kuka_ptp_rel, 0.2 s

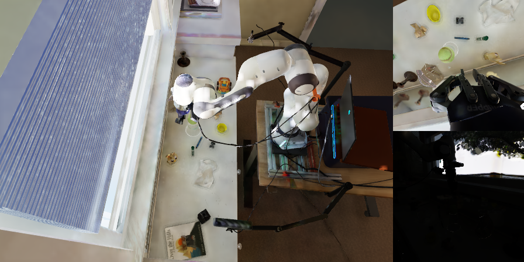R joints 17 7 -10 -112 -2 124 26, 603 70 230, 8 -3 -100, 30 95 0, 32. Camera 473 728 1394, 4 -46 -89, -100 -7 0

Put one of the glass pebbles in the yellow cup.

PTP_REL {A1 -1.36, A2 1.04, A3 -1.11, A4 0.47, A5 0.84, A6 -0.65, A7 1.87}
GRIP(32.2)
